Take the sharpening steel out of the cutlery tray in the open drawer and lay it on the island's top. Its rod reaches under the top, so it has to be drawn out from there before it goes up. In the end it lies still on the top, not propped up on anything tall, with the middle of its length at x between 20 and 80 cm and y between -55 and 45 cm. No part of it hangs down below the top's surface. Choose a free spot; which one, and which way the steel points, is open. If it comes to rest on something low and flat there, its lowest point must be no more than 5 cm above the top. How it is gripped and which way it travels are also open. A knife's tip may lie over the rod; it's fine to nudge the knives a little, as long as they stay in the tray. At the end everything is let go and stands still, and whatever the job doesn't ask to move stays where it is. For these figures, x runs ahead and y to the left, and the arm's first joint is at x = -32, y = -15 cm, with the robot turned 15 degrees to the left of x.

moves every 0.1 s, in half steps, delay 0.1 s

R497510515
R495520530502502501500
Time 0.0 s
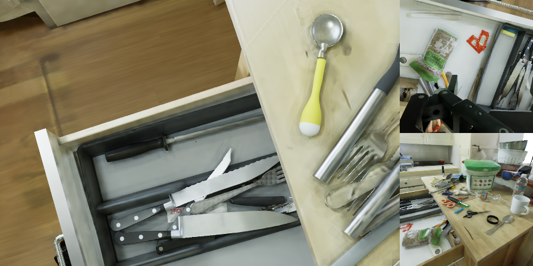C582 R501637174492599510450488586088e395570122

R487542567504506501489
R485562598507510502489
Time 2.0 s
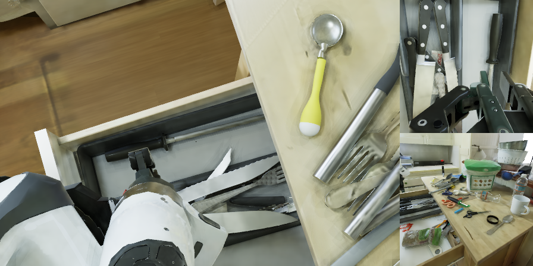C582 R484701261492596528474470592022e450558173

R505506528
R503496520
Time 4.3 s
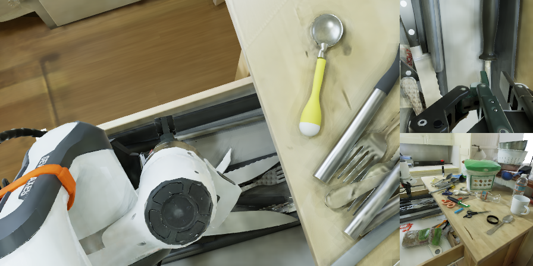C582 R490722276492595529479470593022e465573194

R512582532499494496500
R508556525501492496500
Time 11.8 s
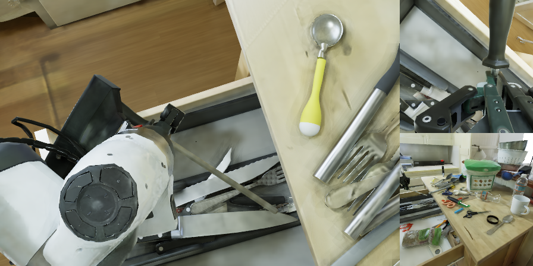C582 R488699278511595530559470575009e445562185

R519416502496548499491
R535394518493560498491
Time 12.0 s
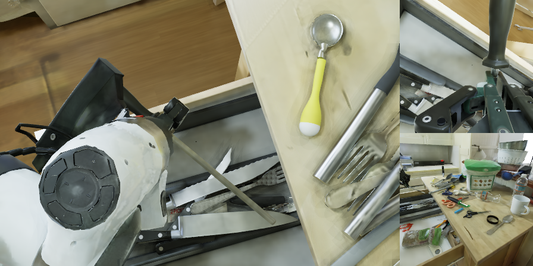C582 R490693279516595527567469568009e443560182

R571406547491568498491
R604416574491574496491
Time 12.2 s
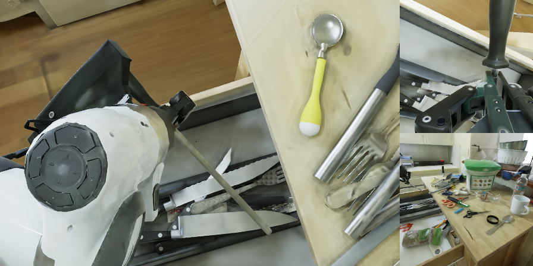C582 R492688281519595524574470561009e443559180

R632436596490576494491
R649458608488576493491
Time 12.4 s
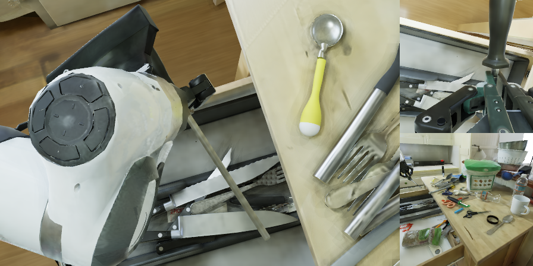C582 R499681286522596520584471547009e442560181

R655490613488566493491
R657512614490558492491
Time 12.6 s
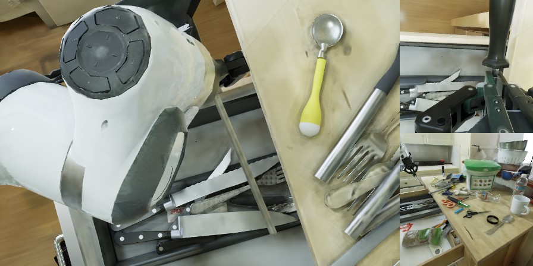C582 R512676294525596512592472528009e442566192

R630546594492542494491
R601570577493528496491
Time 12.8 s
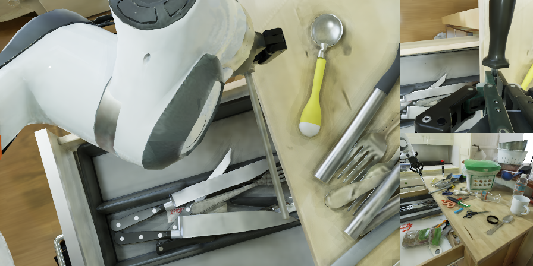C582 R520676299527596509594471520009e443571199

R559572550495518497491
R530558532496512499491
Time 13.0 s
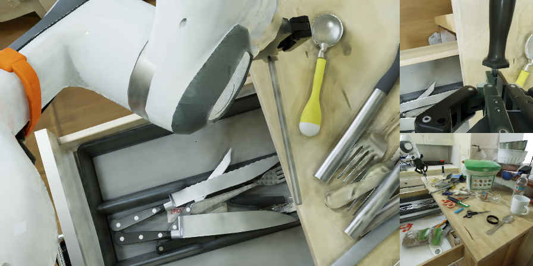C582 R527682304529596506594470515009e445578207

R513538520498508499491
R503522514500506500491
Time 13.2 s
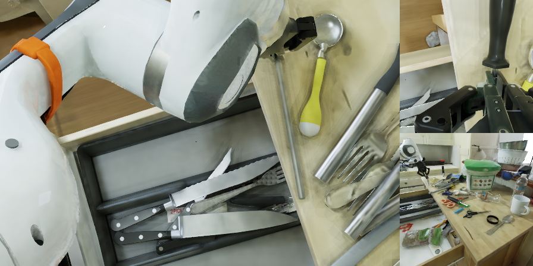C582 R530689306530595503594470515009e447584212

R502506510502506500491
R504498507502506501491
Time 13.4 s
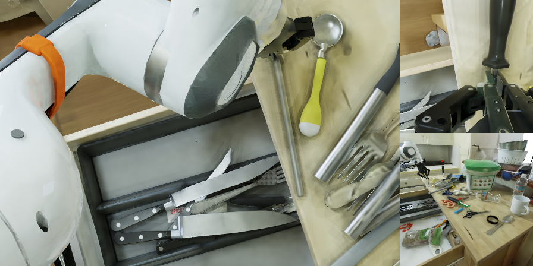C582 R529690307530595503594470515009e447585213

R503496505502506501491
R503496505502506501491
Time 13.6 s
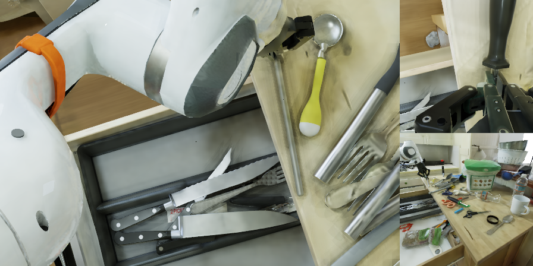C582 R529690307530595503594470514009e447585213

R503496503502506500491
R503496503
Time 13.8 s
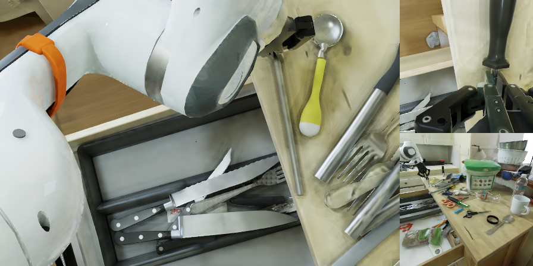C582 R530690307530595504594470514009e447585213

R503496503
R503496503
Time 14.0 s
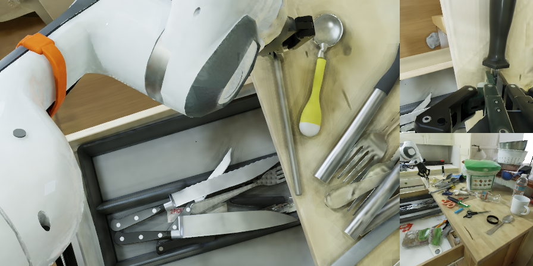C582 R530690307530595504595470513009e447585213

R502498501
hold
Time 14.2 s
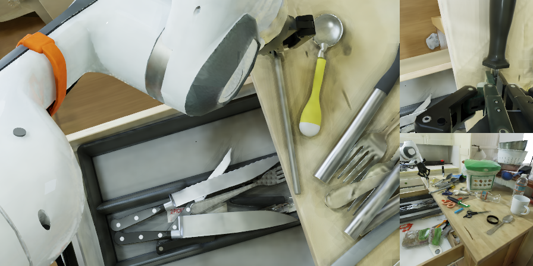C582 R530690308530595504595470512009e447585213

hold
hold
